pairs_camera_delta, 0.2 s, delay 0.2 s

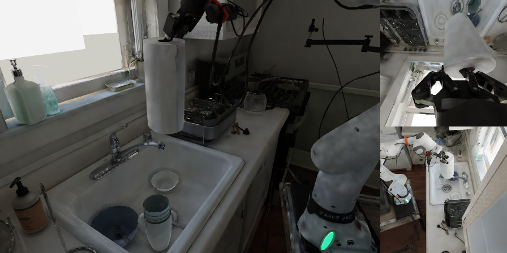R -54 -261 693, -49 54 68, -54 43 -73, 48. Camera 582, 0 -90 -44

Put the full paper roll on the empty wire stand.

position x=-136 y=+33 z=-141 rotation rx=+1.4 ry=-22.8 rz=-7.6 grip=-40
